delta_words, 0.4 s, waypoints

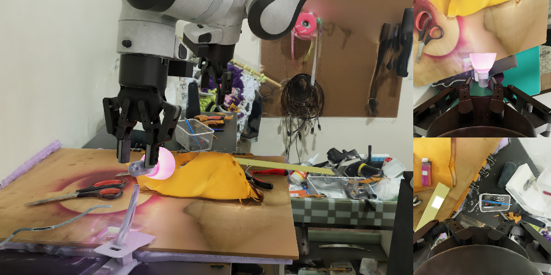R 12 231 1062, -14 94 30, -42 -33 85, 85. L -111 233 621, -10 97 -21, 89 -1 -45, 42. Camera 409, 0 31 95, 100 0 0

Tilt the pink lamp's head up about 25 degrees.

R up 1 near 1 tipaway 0 open 1 L right 3 down 12 near 3 ccw 1 close 1
